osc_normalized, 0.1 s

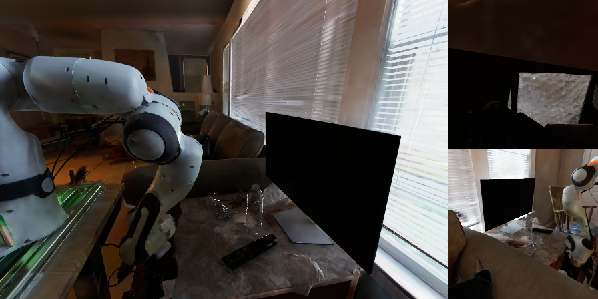R 267 104 -209, 19 -15 -97, -4 99 -16, 88. Camera 359 -484 509, 25 93 -27, 97 -26 1

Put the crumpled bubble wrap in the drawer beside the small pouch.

[0.000, 0.000, 0.000, 0.000, 0.000, 0.000, -1.00]
